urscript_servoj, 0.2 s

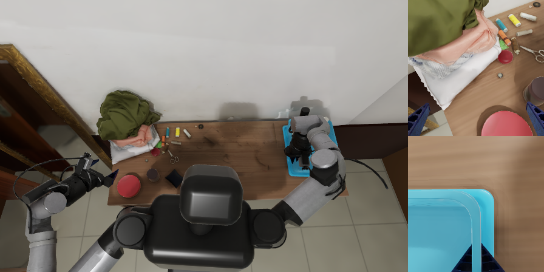R joints 84 -146 -66 -66 -116 79 94, 347 -459 41, -35 -11 -93, -4 99 -11, 5. L joints 66 50 69 -130 126 53 137, 237 415 204, 74 -32 -59, -38 -92 1, 103. Camera -43 -9 1136, 43 1 -90, 4 -100 1
servoj([1.4609, -2.5475, -1.1539, -1.1458, -2.0229, 1.3711, 1.6323]) # right
rq_move(242) # right
servoj([1.1523, 0.8649, 1.1992, -2.2637, 2.1933, 0.9276, 2.3922]) # left
rq_move(0) # left

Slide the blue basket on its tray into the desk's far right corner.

servoj([1.4612, -2.5520, -1.1645, -1.1293, -2.0287, 1.3588, 1.6153]) # right
rq_move(255) # right
